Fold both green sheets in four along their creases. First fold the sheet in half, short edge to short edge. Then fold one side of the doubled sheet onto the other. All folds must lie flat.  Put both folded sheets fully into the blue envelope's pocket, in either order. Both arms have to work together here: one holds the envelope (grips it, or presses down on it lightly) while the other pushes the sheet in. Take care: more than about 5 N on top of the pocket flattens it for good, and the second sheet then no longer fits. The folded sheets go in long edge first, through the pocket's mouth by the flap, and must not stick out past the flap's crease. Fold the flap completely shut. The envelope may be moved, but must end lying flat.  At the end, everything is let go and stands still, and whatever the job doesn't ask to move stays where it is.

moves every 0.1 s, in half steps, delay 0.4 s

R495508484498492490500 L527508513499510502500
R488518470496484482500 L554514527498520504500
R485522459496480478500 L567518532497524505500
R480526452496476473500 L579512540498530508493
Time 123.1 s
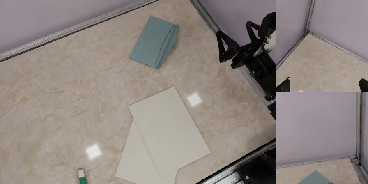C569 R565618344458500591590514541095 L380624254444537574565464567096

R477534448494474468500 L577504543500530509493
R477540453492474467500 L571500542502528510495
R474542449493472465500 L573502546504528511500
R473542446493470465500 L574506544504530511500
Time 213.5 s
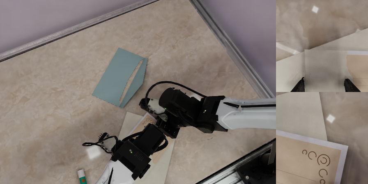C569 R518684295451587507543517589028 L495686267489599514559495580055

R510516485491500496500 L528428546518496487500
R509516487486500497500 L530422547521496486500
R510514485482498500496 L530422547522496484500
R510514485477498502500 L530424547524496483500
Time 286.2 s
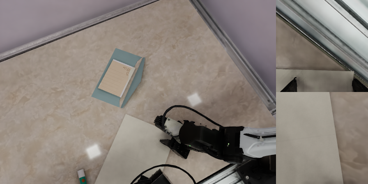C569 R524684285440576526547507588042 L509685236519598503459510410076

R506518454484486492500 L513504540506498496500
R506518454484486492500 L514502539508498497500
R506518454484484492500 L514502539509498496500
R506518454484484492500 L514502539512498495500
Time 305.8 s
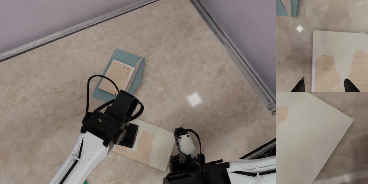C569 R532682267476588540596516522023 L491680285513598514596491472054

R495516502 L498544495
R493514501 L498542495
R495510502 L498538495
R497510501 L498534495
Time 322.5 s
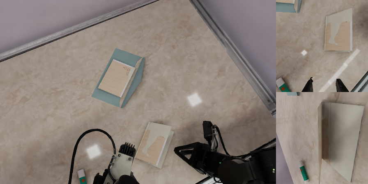C569 R532667269423555532551584480038 L494651254520584551595497468032

L495496502
hold
hold
hold
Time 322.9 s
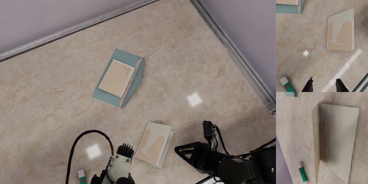C569 R533668270423555532551584479038 L492650254518583553595499468032

hold
hold
hold
hold
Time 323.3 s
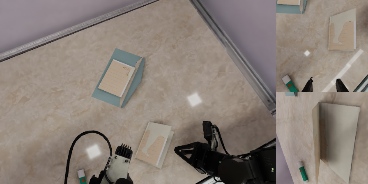C569 R533668270423555531550584478038 L491649254517583553595501469032

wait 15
R488502505498500495500
R477504511496500489500
R464504513496500487500
R449492512493500487500
R445492508494496495500
R447498507
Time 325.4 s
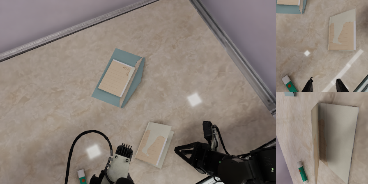C569 R533669270424556532552583478038 L491649254517583553595500469032

R453508508
R454502506501494507500
R448488505501496512500
R449474503501496516500
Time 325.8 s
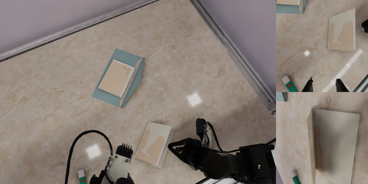C569 R529672273430564532558577474038 L491649254517583553595500469032

R449470503501496516500
R453472505501496516500
R452478507502496514500
R452482507503496513500
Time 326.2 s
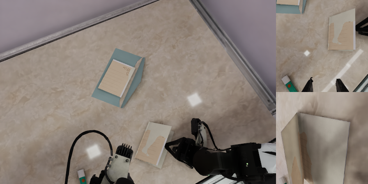C569 R527678274433567531562574474038 L491649254517583553595500469032

R453480508503496513500
R457474505502496514500
R461470503502496514500
R465470503500496513500
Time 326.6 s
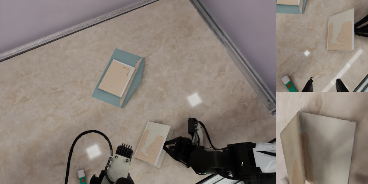C569 R525679274432567531561575474038 L491649254517583553595500469032

R468472502501496512500
R468472502501496512500
R468472502501498512500
R472474502502498510500
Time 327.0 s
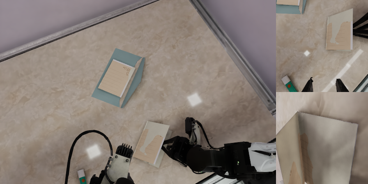C569 R523679275431566530561575474038 L492649254517583553595500469032

R482484500501498507500
R495496502
hold
R502504501501500498485
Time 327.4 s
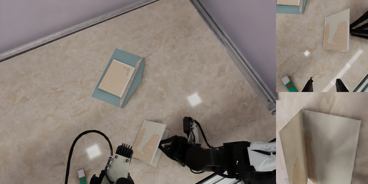C569 R521677275429564530559577475038 L492649254517583553595500469032

R503504499501500498485
R504504500501500498490
R503502499
R503502499
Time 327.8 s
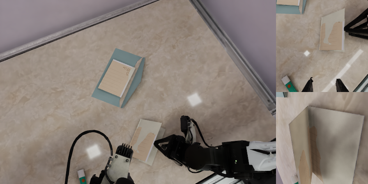C569 R519675275427562530557579476036 L492649254517583553595500469032

R503502499
R503502499501500498488
R503502499501500498488
R503502499500500500492
R503502499
